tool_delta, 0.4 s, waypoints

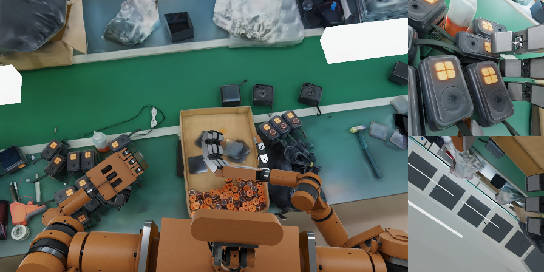R 160 1163 490, 26 -25 93, 92 37 -16, 99, tips -129 -37 144, -205 -148 122, -183 -180 119, -157 -206 106. L -276 1269 364, -26 96 14, 8 -12 99, 40, tips -136 55 132, -152 122 125, -122 144 121, -81 152 114. Camera 1355, 1 92 39, 100 -1 0

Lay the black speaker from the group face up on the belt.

R500500500500500500499t501500500i500500500m499500500r500500500 L503505489499500500498i500500500m500500500
